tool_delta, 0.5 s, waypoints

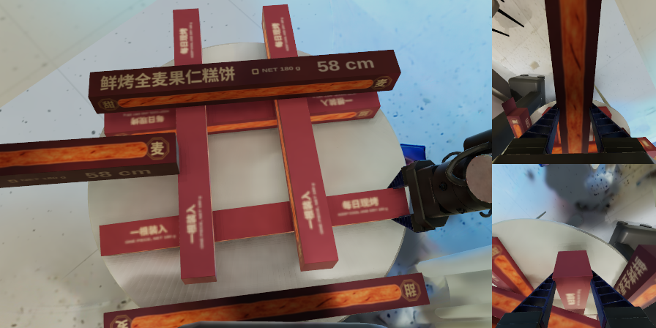R 311 833 235, -21 97 13, 13 16 -98, 56. L -423 704 264, -13 99 -1, -10 0 99, 52. Camera 901, 2 93 36, 100 -2 0

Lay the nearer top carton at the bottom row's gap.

R500500500500500500494 L521507568500501499495
